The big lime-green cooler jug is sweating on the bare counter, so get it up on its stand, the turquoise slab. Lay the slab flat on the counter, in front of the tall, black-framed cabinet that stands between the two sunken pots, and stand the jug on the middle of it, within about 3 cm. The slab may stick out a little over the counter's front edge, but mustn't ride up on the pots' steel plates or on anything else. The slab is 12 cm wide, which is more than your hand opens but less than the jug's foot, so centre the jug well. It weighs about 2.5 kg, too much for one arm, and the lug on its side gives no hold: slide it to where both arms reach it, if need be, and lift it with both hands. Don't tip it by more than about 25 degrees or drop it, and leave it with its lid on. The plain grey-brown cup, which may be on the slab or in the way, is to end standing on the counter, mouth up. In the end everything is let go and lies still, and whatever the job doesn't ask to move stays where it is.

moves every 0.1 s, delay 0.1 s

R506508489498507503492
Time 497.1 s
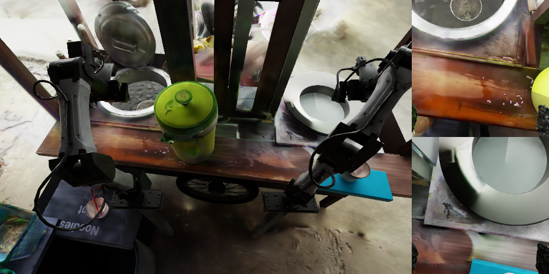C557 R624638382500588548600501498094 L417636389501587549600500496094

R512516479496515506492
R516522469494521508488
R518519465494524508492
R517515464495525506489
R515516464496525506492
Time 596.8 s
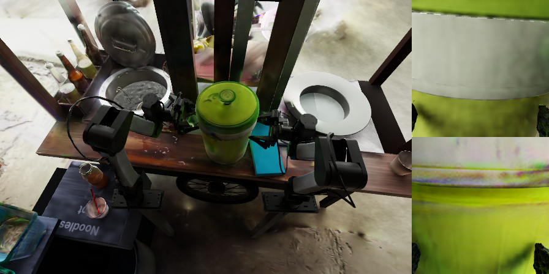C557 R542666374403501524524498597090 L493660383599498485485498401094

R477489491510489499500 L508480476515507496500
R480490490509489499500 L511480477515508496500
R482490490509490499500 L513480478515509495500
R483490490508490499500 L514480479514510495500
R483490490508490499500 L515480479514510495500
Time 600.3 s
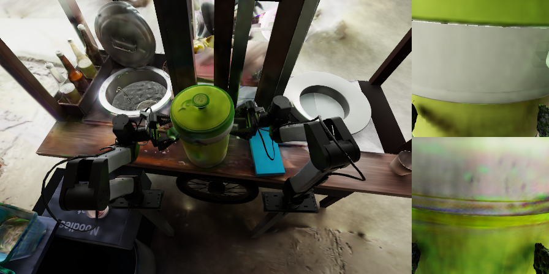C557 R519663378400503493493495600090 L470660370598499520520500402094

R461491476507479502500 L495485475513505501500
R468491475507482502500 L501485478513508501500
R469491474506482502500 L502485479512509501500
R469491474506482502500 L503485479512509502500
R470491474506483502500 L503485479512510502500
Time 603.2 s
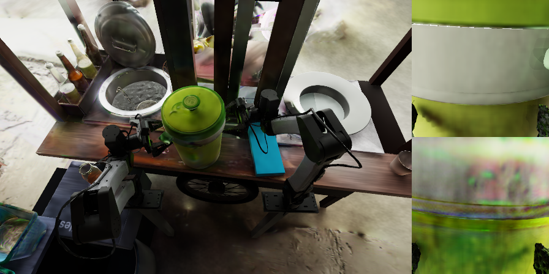C557 R513662379401504484484494599090 L465659367595498530530501405094

R481470470519484507500 L510480483514513503500
R481470470519484507500 L510482484512513503500
R481470470518484507500 L510482484512513502500
R481470470518484507500 L510482484512513502500
R481470470518484507500 L510482484513513502500
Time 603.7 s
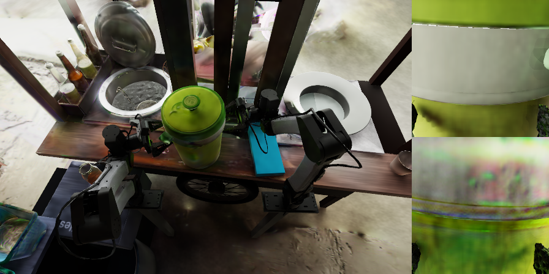C557 R513662379401504484484494598090 L465659367595499530530501405094

R481470470518484507500 L510481483513513502500
R481470470518484507500 L510481483513513503500
R481471470519484507500 L510482483513513503500
R481471470519484507500 L510482484512513502500
R481471470518484507500 L510482484513513502500
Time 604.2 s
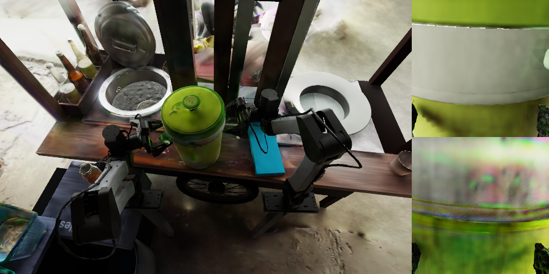C557 R513662379401503484484493598090 L465659367595499530530501405094

R481472470518484507500 L510482484513513502500
R481472470518484507500 L510480483514513503500
R481472470518484506500 L510481483513513503500
R481473470518484506500 L510482483513513502500
R481474470518484506500 L510482484513513502500
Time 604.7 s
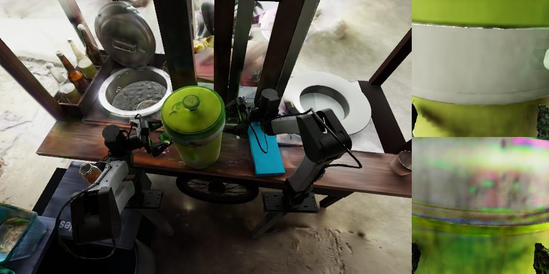C557 R513661379401503484484493598090 L465659367595499530531501405094

R481474470517484506500 L510482484513513502500
R481474470517484506500 L510480483514513503500
R481474469517484506500 L510481483514513503500
R481474469517484506500 L510482483513513503500
R481474469517484506500 L510482483513513503500
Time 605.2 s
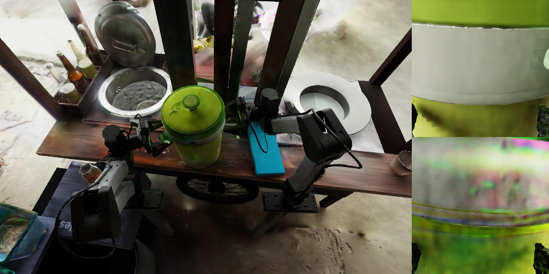C557 R513661379401503484484492598090 L465659367595498531531501405094

R481475469517484506500 L510482483513514503500
R481475469517484506500 L510482484513514503500
R481475469516485506500 L510482484513514503500
R481475469516485506500 L510482484513514503500
R481472469518484507500 L510479484515513503500
R481470469520484507500 L510477484516513503500
R481467468521484508500 L510474484518513503500
R481465468523484508500 L510472484520513503500
R482462468524483508500 L510469484522513504500
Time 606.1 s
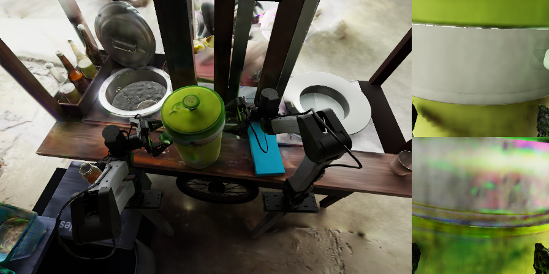C557 R513661379401503484484491598090 L465659367595498531531501405094

R482461467525483509500 L510467484524512504500
R482461467525483509500 L510467484523512504500
R482461467525483509500 L510467484523512504500
R482461467525483509500 L510467484523512504500
R482462467524483508500 L510467484523512504500
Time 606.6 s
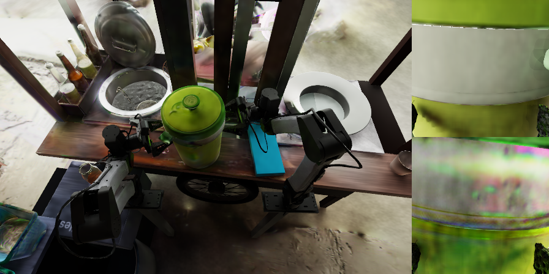C557 R513660380401503484484489598090 L464659367595498531531501405094

R482464467523483508500 L510467484523512504500
R482465467523483508500 L510467484523513504500
R482465467523483508500 L510467484523513504500
R482465467523483508500 L510467484523513504500
R482466467523483507500 L510467484523512504500
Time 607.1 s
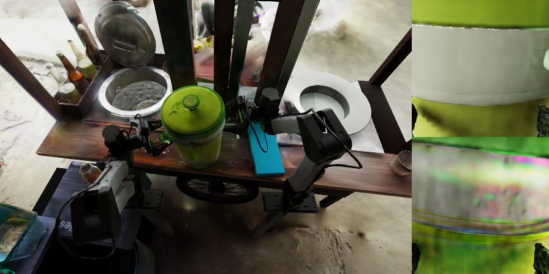C557 R513660380401502484484489598090 L464659367595498531531501405094

R482466467523483507500 L510467484523513504500
R482466467523483507500 L510467484523513504500
R482466467523483507500 L510467484523513504500
R482467466522483507500 L510467484523513504500
R482467466522483507500 L510467484523513504500
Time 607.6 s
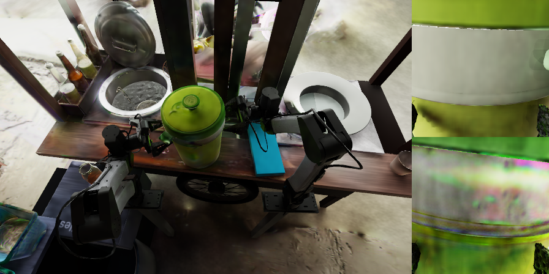C557 R513659380401503484483488598090 L464659367595498531531501405094

R482467466522484508500 L510467484523513504500
R482467466521483508500 L510467484523513504500
R482467466521483508500 L510467484523513504500
R482466466523483508500 L510467484523513504500
R482466466523483508500 L510468484523513504500
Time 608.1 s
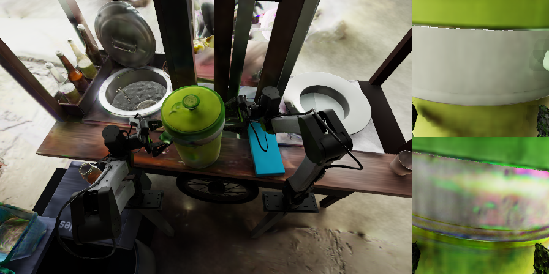C557 R513658380401502484483486598090 L464659367595498531531501405094

R482466465523483507500 L510468484523513504500
R482465465524483508500 L510468484523513504500
R482464465525483508500 L510468484523513504500
R482462465527483508500 L510468484523513504500
R482462465527483508500 L510468484523513504500
R482462465527483508500 L510468484523513504500
R482462465526483508500 L510468484523513504500
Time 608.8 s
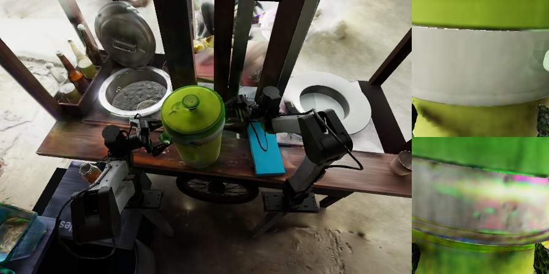C557 R513657380401502483483484597090 L464659367595498531531501405094

R482464465525483508500 L510468484523513504500
R482465464524483508500 L510468484523513504500
R482465464524483508500 L510468484523513504500
R482465464523483508500 L510468484523513504500
R482464464523483508500 L510468484523513504500
R482465464524483508500 L510468484523513504500
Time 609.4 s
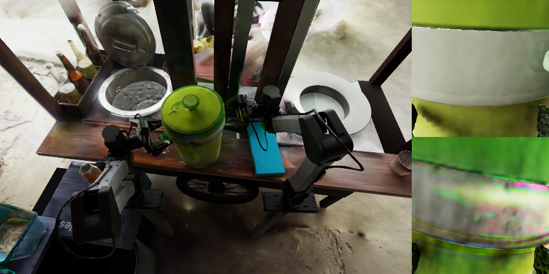C557 R513656380401502483483483597090 L464659367595498531531501405094

R482466464523483507500 L510468484523513504500
R482468464523483507500 L510468484523513504500
R482469464522483507500 L510468484523513504500
R482469464522483507500 L510465484525512504500
R482469464522483507500 L510463484527512504500
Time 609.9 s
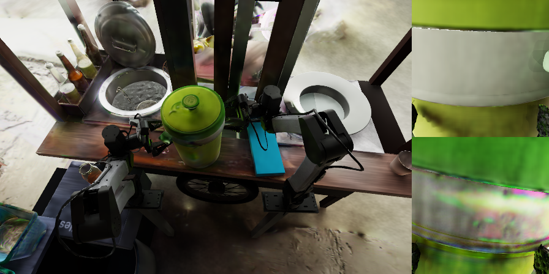C557 R513656380401502483483482597090 L464659367595498531531501405094

R482469464522483507500 L510460484528512505500
R482469464522483507500 L510458484530511505500
R482469464523483507500 L510455484532511505500
R482469464523483507500 L510453484534511505500
R482470464522484507500 L510453484534511505500
R482470464522484507500 L510453484533511505500
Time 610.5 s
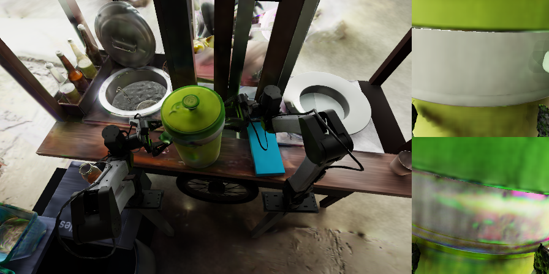C557 R513656380401501483483482597090 L464659367595498531531502405094

R482470464522483507500 L510454484533511505500
R482470464522483507500 L510454484533511505500
R482470464522484507500 L510454484533511505500
R482471464522484507500 L510454484533511505500
R482471464522484507500 L510454484533511505500
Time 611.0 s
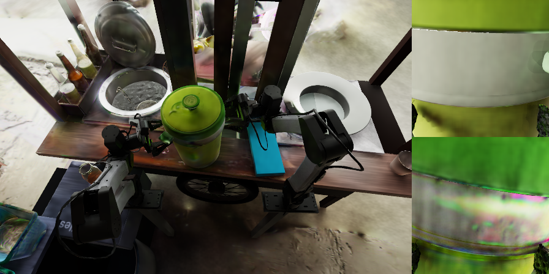C557 R513655380401501483483482597090 L464659367595498531531502405094

R482471464522484506500 L510454484533511505500
R481472464522484506500 L510455484532511505500
R481473464522484506500 L510455484532511505500
R482473465522483506500 L510455484532511505500
R482473465521483506500 L510455484532511505500
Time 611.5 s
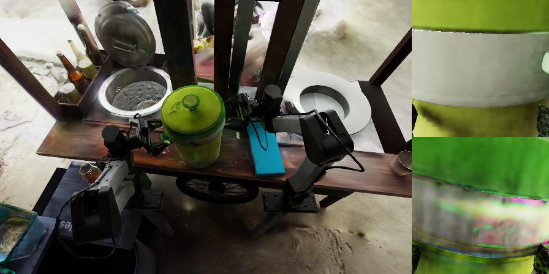C557 R513655380401501483484481597090 L464659367595498531531502405094

R481473464521483506500 L510455484532511505500
R481473464521483506500 L510455484532511505500
R482473464521483506500 L510455484533511505500
R482473464521483506500 L510455484532511505500
R482473464521483507500 L510455484533511505500
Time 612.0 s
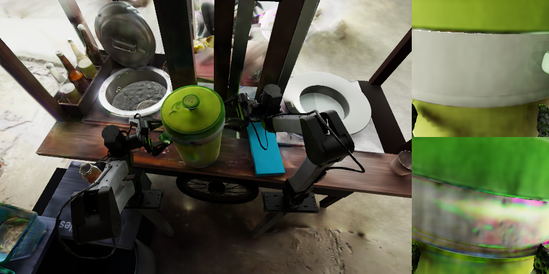C557 R513655380401502483483481597090 L464659367595498531531502405094

R481473464521483507500 L510455484532511505500
R482473464521483507500 L510455484532511505500
R482473464521483507500 L510455484533511505500
R481474464520483506500 L510455484533511505500
R481475464520483506500 L510455484532511505500
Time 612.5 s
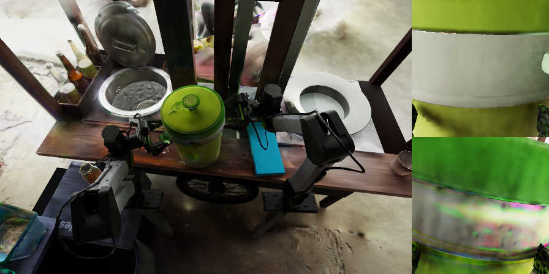C557 R513654380401501483483479596090 L464658367595498531531503405094

R481476464520483506500 L510455484532511505500
R481476464519484506500 L510455484532511505500
R481476464519483506500 L510455484532511505500
R481476464519483506500 L510455484532511505500
R481476464519483506500 L510456484532511505500
R481476464519483506500 L510455484532511505500
R481476464520484506500 L510455484532511505500
R481474464518483506500 L510455484532511505500
R482473464516483505500 L510454483532511505500
R482471463514483505500 L510453483532511505500
R482470463512483505500 L510452482532511505500
R482469462511483504500 L510451482532511504500
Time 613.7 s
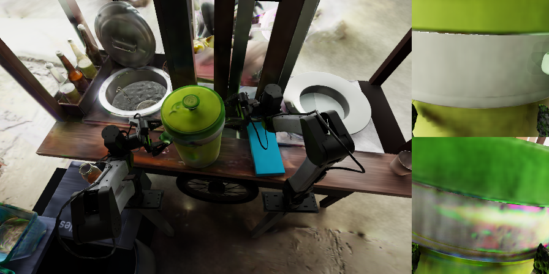C557 R513653380401501483483482597090 L464658367595498531531503405094

R482468462510483504500 L510450481532511504500
R482469462511484504500 L511450481532512504500
R482469462511484504500 L511451481532511505500
R482469461512484504500 L511452481532511505500
R482469461513484505500 L511452480533511505500
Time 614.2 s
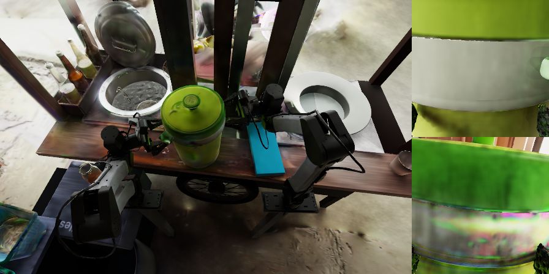C557 R513652380402500483483489598090 L464657367595497531531502405094

R482469462514484505500 L510453481533511505500
R482470462515484505500 L510453481533511505500
R482472463517484505500 L510453482533511505500
R481474463518485505500 L510455482532511505500
R481476464518485505500 L510456483532511505500
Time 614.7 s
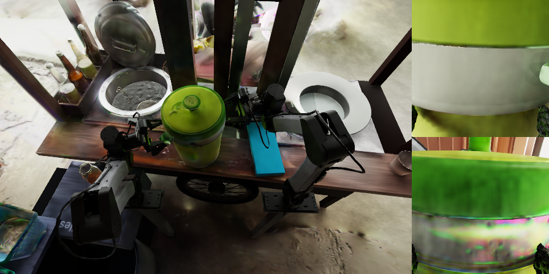C557 R513650379402500482482494598090 L464656366595496530530503405094

R481476464518485505500 L510456482531510505500
R481476464518485505500 L510456482532510505500
R481476464518485505500 L510456482532510505500
R481476464518485505500 L510456482532510505500
R481476464518485505500 L510456482532510505500
R481476464518485505500 L510456482532510505500
R481476464518485505500 L510456482532510505500
R479477464518484505500 L508456482532509506500
R477478464517483505500 L507456483532507506500
R474480464516482505500 L504456483532506506500
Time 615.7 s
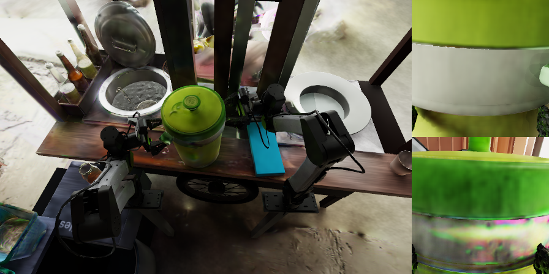C557 R513650379402500482482493598090 L464656366595496530530504405094

R472481465515482504500 L502457485531504506500
R471482466515482504500 L501460487529503506500
R471482466515482504500 L501461487528502506500
R473487467513482504500 L503468488523503505500
R475491468511483503500 L504476490517504505500
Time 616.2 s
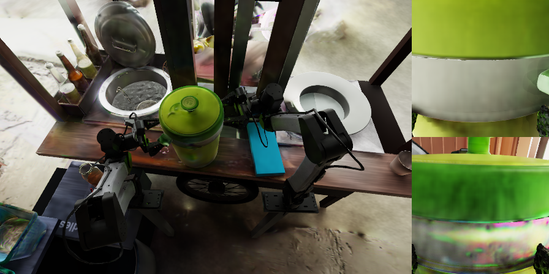C557 R511649379402499479479493597090 L462654365595496532533510406094

R478497469507484501500 L506487491509506503500
R481501469505485500500 L508495491503508502500
R484504475503488500500 L507501494499507501500
R487507480500490499500 L506507496495506500500
R491507486500493499500 L503509499494503499500
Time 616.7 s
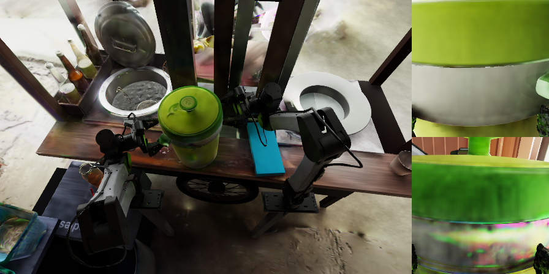C557 R510650380402499479479494598090 L462654365594497534534508406094

R495507492499496499500 L501510502493500498500
R503507495501499500500 L493509502497493499500
R511507499502503500500 L485506503500486499500
R518514499501506498500 L487506503498488499500
R523521498500509497500 L493508502496494499500
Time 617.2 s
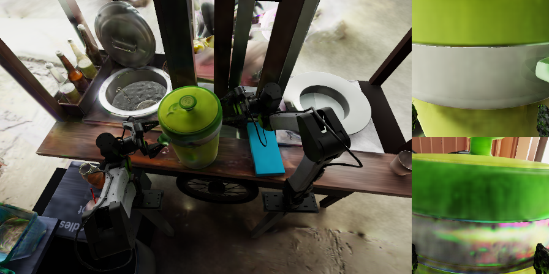C557 R512651381402500481482492598090 L459656364590496543544511411094

R523529496499511495500 L499512503490499498500
R521537495497512493500 L500514502490500498500
R520545495495513490500 L501512500492501499500
R520550495495514488500 L501510500493501499500
R521553494495514484500 L501508500495501500500
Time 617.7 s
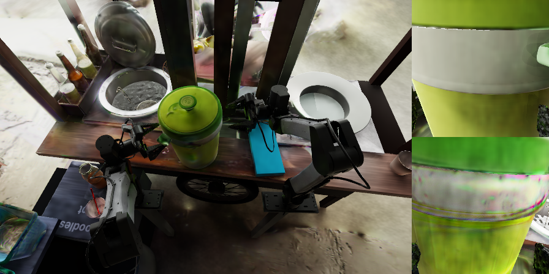C557 R521658380400506496496490599090 L459660365590498544544502410094

R523556491494513482500 L502505499496501500500
R526555490495512478500 L502503499497501500500
R528552488495511476500 L501500500
R532547487495509473500
R534539487496506472500 L501497501
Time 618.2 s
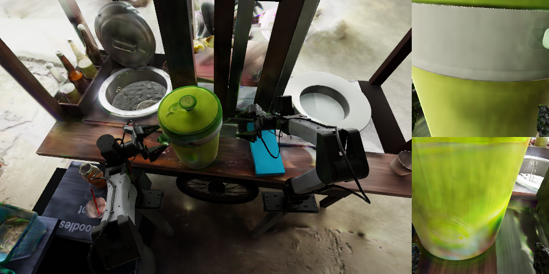C557 R531674380406531513511492599090 L459662364590500544544499410094

R537531487497504471500 L501497500
R539527484496502471500 L501496501
R542523480494500471500 L500496501
R545521478493498471500 L500495501
R546518476492497472500 L501496500
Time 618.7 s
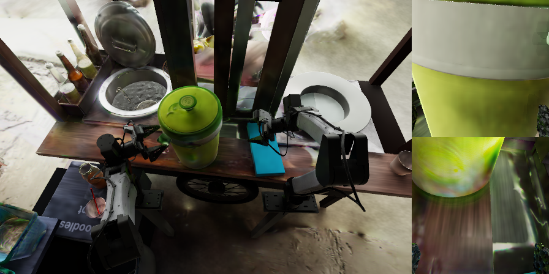C557 R547681379423561519514487598090 L459662365590500545545498410094

R547517474491496473500 L501497500
R534514476491496480500
R534514476490495481500
R536515476489495481500
R533513478490496484500
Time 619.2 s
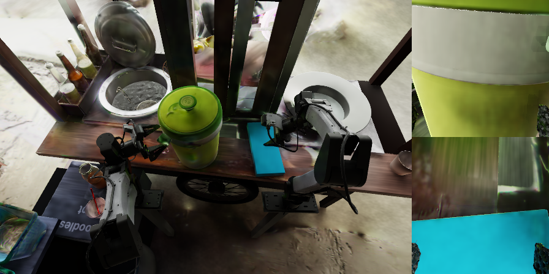C557 R563684375444581516509487599090 L459661365590500544544499410094

R535518478489495484500
R536522477488495484500
R536523479488495484500
R531524481489495486500
R524523483490495489500
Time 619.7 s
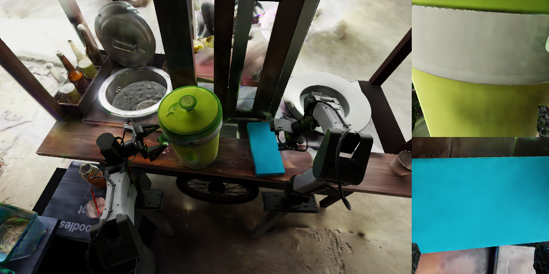C557 R578689372462592510503491600090 L459661365590500544544498410094

R519522484491496491500
R515521485491497493500
R511520485492497495500
R509520486492498497500
R507520487493498497500
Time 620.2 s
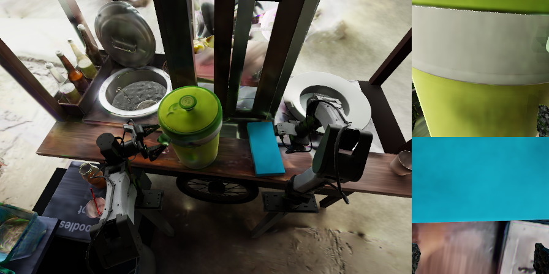C557 R584693370470595505499495600090 L459661365590500544544498410094

R506519489494498497500
R506519489494498497500
R506519490494499498500
R504517490494500499500
R502515490495500499500
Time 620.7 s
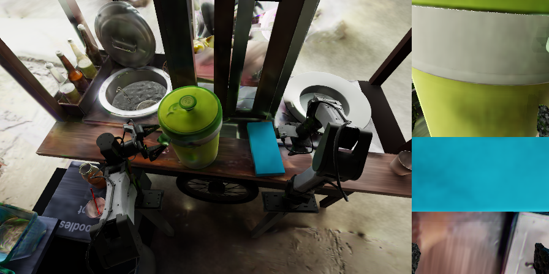C557 R587696369474597503498496600090 L459661365590500544544498410094

R500513490495500500500
R499512491495500500500
R499511491495500501500
R498511491495500501500
R498510492495500501500
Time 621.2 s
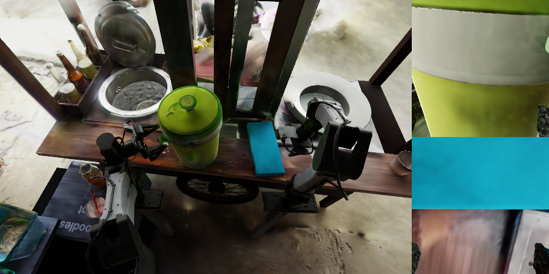C557 R587697368475597501498498600090 L459661365590500544544499410094

R499507495497500500500
R500503498
hold
hold
hold
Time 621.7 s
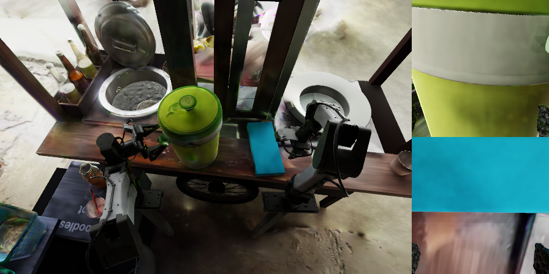C557 R587699367475597499498501600090 L459661365590500544544499410094

R498509499
R498518497
R497524497
R497524500
R494516504
R490508506
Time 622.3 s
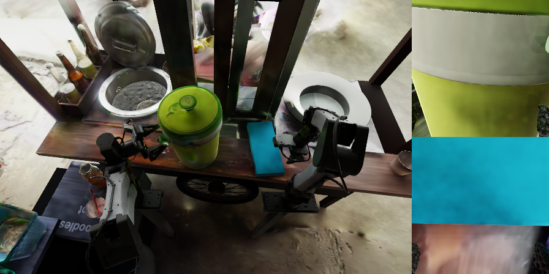C557 R586707364474597497497503600090 L459661365590500544544499410094

R484502506
R481500505
R476498504
R472497503502503501500
R466495503502503502500
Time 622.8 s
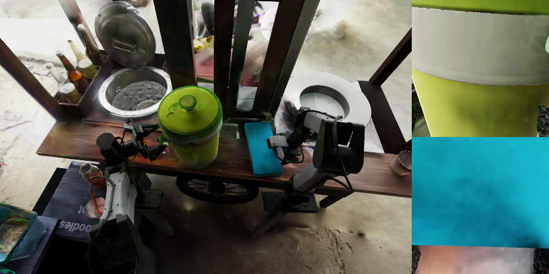C557 R579709365477597497495502600090 L459661365590500544544499410094

R462495503502504503500
R459495504501504503500
R458495504501505504500
R458495505502506504500
R458495505502506504500
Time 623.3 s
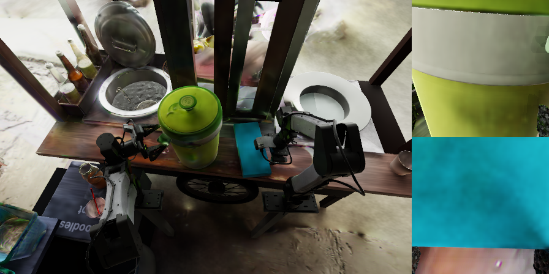C557 R566709365479598496494503600090 L459661365590500544544499410094

R457494505502506505500
R456494506502506505500
R458494507502506505500
R459494509502505505500
R466494511502505505500
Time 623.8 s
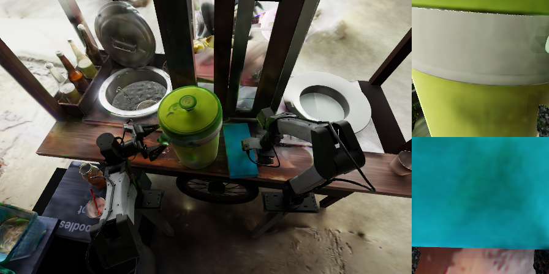C557 R553710363480598496496503600090 L459661365590500544544499410094

R470492513503505506500
R477491513503504506500
R481491513504503506500
R493489512504502506500
R502487512504502506500
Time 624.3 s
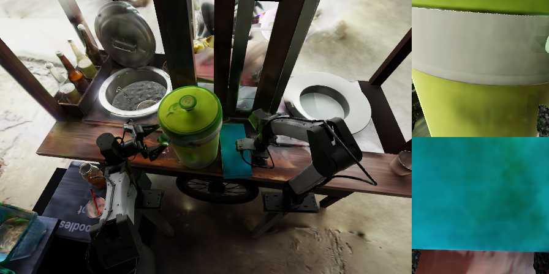C557 R549710363480598495498504600090 L459661365590500544544499410094

R504467512504501506500
R504446510504500505500
R489443509504499513500
R478452505503500520500
R473468497500501525500
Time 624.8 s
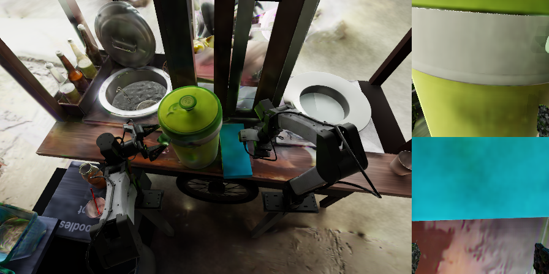C557 R550697369472596504502497600090 L459661365590500544544499410094

R469473497499501528500
R467471500501501530500
R466472502502501532500
R466471505503501533500
R466469508504502534500
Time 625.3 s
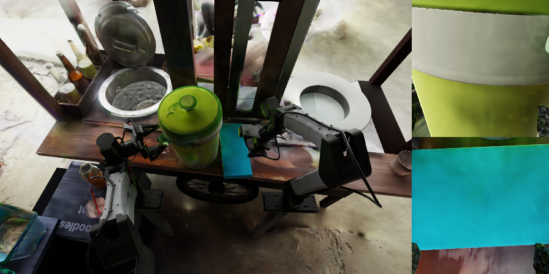C557 R542693367447585501504502600090 L459661365590500544544499410094

R466465511505502535500
R467463511505502535500
R469459513506501535500
R470456513506500535500
R471452514506498535500
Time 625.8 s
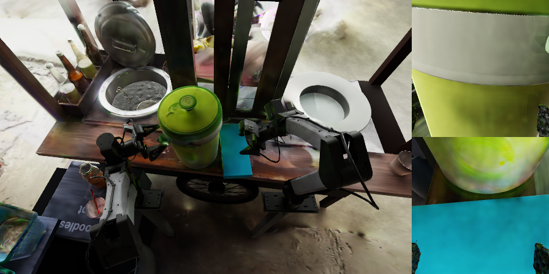C557 R533687369422563504508504600090 L459661365590500544544499410094

R472449514506497536500
R473444516505494535500
R473442516504492534500
R472439518503488533500
R470435519503484531500
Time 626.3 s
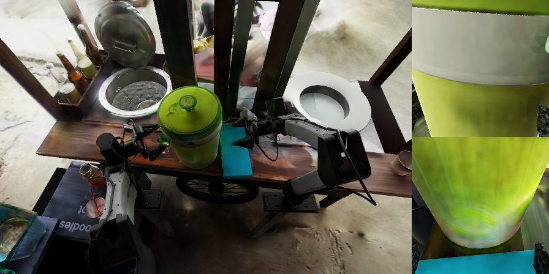C557 R524675375405532503505505600090 L459661365590500544544499410094

R468433518503480528500
R466429517505476525500
R475442509507481519500
R487458501506486513500
R495471495506491508500
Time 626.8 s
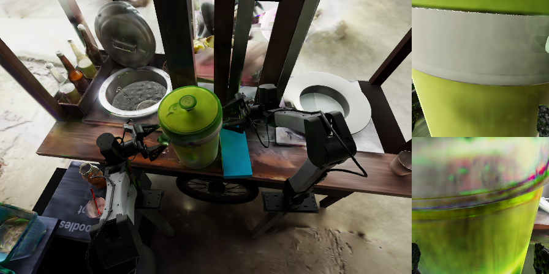C557 R514660383401508487488507599090 L459661365590500544544499410094

R497480494505493505500
R498485495504494504500
R498487495504495503500
R498488497504496503500
R498491498503497502500
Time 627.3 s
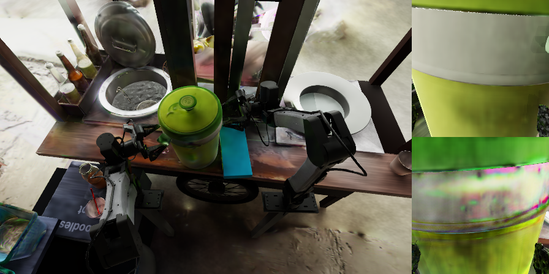C557 R513656381402505483483505598090 L459661365590500544544499410094

R499493500503498501500
R499497501
hold
R500505500
R500505500497501499500
